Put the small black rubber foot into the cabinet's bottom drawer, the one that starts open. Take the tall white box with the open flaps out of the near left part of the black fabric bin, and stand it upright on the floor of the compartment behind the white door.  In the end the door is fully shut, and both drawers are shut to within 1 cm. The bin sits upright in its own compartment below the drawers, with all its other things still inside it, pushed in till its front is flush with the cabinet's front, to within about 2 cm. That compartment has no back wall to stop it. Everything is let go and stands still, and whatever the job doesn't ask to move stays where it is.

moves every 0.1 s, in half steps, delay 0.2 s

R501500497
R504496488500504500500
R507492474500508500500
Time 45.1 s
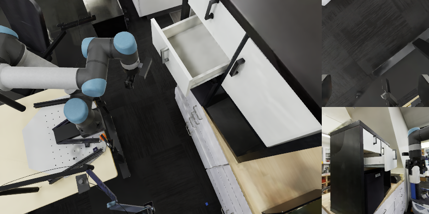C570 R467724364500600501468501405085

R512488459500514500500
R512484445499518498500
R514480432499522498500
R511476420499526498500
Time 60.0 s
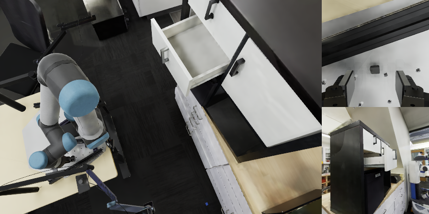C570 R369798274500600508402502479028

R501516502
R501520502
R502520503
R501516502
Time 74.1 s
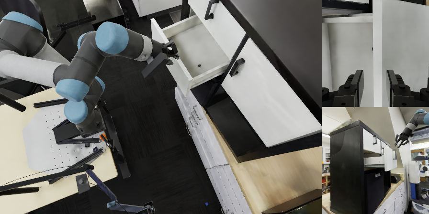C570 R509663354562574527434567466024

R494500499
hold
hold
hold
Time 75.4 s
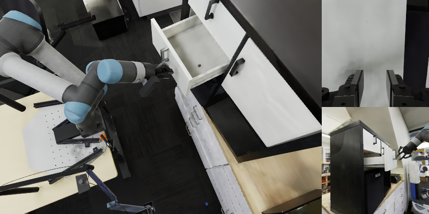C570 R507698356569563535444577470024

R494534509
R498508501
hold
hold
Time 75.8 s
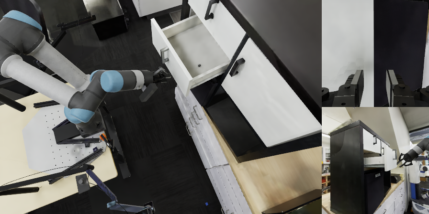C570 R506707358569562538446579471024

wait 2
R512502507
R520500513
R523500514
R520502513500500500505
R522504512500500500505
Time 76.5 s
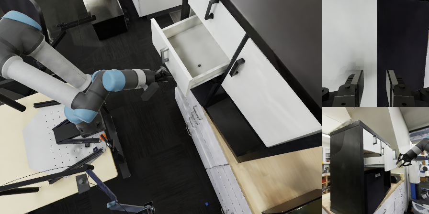C570 R508707360569562538446579471024

R525504517500500500514
R528502518500500500509
R528504518500500500508
R530504517
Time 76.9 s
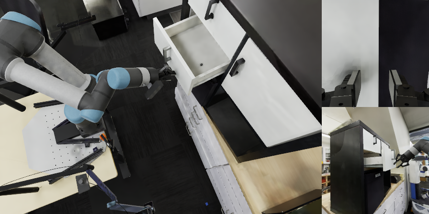C570 R512708362569562538445579471034

R519502511
R520502513500500500512
R521502515499500498512
R529504519499500498511
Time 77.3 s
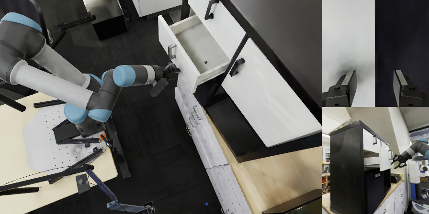C570 R516709365569562537445579471038

R528504518
R526504519
R526504519500500500512
R528504518500500500512
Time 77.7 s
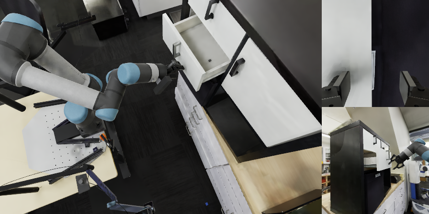C570 R520710368570562537446579471050

R528506518500500500511
R528504518
R528504518
R529506519500498500512
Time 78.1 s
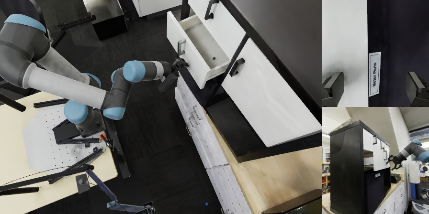C570 R525711371570562537446579471062

R529506519500498500512
R529508519500500500512
R528506518
R529506519
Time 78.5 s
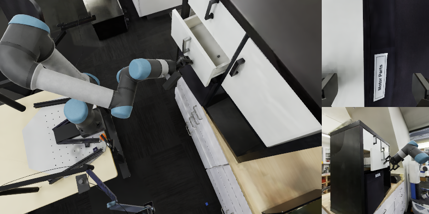C570 R530712374569562537446579470074

R520504513
R520504513500500500510
R521506515500500500510
R528508518500500500510
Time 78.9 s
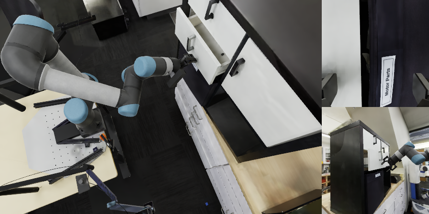C570 R534713377569562537446579471075

R526506519
R524506515
R521506515
R518504510
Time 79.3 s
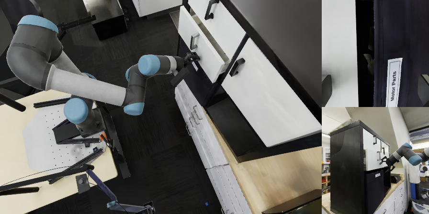C570 R538714380569562537446579471085

R516502511
R515500509
R516500511
R515500509
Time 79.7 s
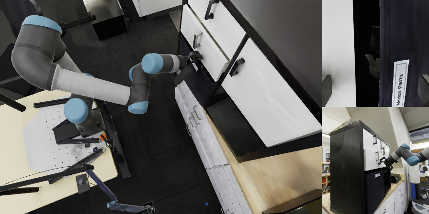C570 R541715382569562537446579471085

R514500508
R512500507
R510500505
R510500505
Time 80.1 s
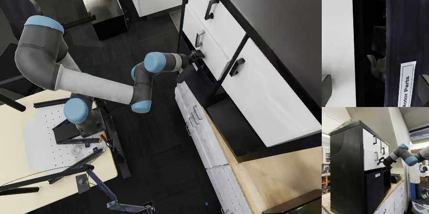C570 R543715383569562537446579471085

R510500505
R510500505
R510500505
R508500505
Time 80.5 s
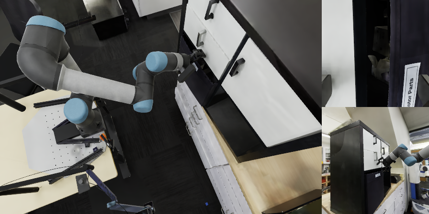C570 R545715383569562537446579471085

R504500502
R504500502
hold
hold
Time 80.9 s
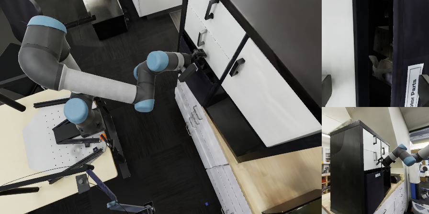C570 R546715384569562537446579471085

R500498500
R497498499
R492492495
R487488494
R488490493
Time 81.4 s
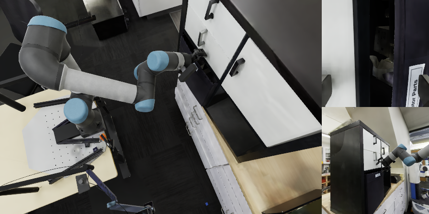C570 R546715384569562537446579471085

R493496497
hold
hold
hold
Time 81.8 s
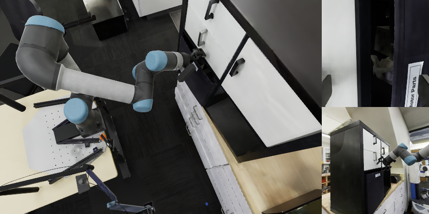C570 R544713383570562537446579471085

R491510501499500503460
R483518504497500507460
R477524505496500509462
R477524505496500509477
R479520504495500508492
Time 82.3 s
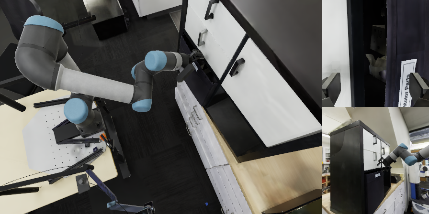C570 R543715384568564537444577470061

R494516506493500512485
R507512507491500515485
R518516510492500514486
R519522511493500512500
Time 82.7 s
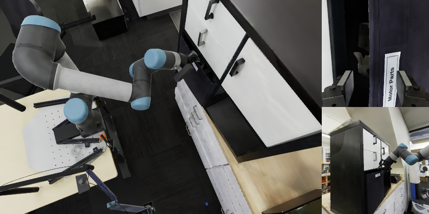C570 R541719385563570534438571467030

R515518509497500507500
R513516509
R512516507
R512514507
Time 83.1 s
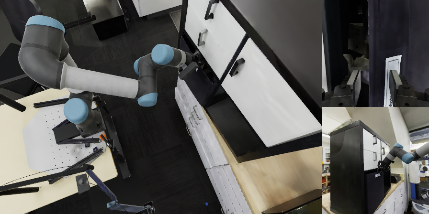C570 R543722386559574532434567465030

R510510505
R507504503
R505504504
R504500502499500498470
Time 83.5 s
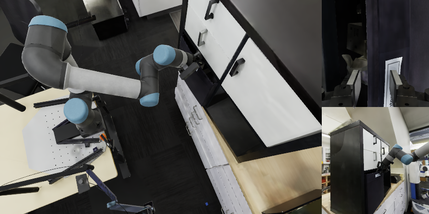C570 R544724387559574532434567465030

R503500501499500498470
R503500501500500500472
R500500500500500500477
R496500498500500500477
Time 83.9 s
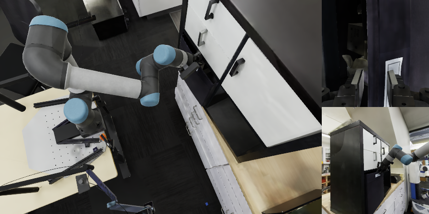C570 R545724387559574532434567465023

R491498494500498500477
R482498490
R475500487
R469502484500500500479
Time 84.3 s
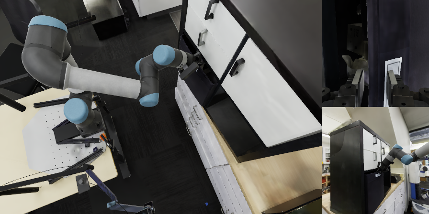C570 R544724386559574532435567465022

R478500488500500500479
R478500488500500500479
R478500488
R470500483
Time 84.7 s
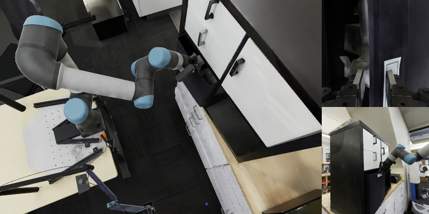C570 R540724384559574532435567465021

R470500483
R468500483
R469502484
R478502488
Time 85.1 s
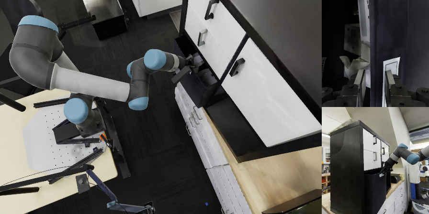C570 R534724381559574532435567465019

R478502488
R474502486
R468504483
R469504484
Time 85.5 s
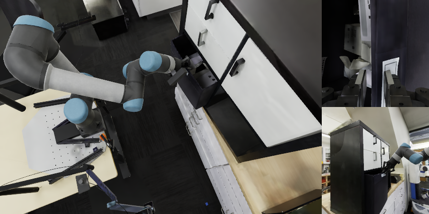C570 R530723379559574532435567465017

R469504484
R471504485
R473504484
R471502485
